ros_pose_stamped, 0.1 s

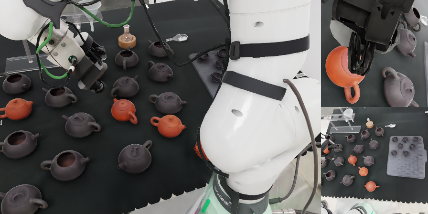R 440 230 181, 7 -51 -86, 100 9 2, 66, tips -11 -84 261, -13 9 267, -38 -48 187, -55 -49 184, -73 -50 175. Camera -247 307 724, 66 -27 -70, -35 -94 4
pose: {position: {x: 0.4398, y: 0.2300, z: 0.1805}, orientation: {x: 0.651, y: 0.711, z: -0.172, w: 0.204}}
gripper: {position: 0.0664}
thumb: {thumb_x: -0.0114, thumb_y: -0.0845, thumb_z: 0.2607}
index: {index_x: -0.0130, index_y: 0.0094, index_z: 0.2670}
middle: {middle_x: -0.0377, middle_y: -0.0483, middle_z: 0.1875}
ring: {ring_x: -0.0555, ring_y: -0.0487, ring_z: 0.1836}
little: {little_x: -0.0734, little_y: -0.0503, little_z: 0.1749}

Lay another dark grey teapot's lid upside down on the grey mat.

pose: {position: {x: 0.4544, y: 0.3041, z: 0.1615}, orientation: {x: 0.624, y: 0.690, z: -0.238, w: 0.279}}
gripper: {position: 0.0718}
thumb: {thumb_x: -0.0116, thumb_y: -0.0836, thumb_z: 0.2608}
index: {index_x: -0.0131, index_y: 0.0086, index_z: 0.2670}
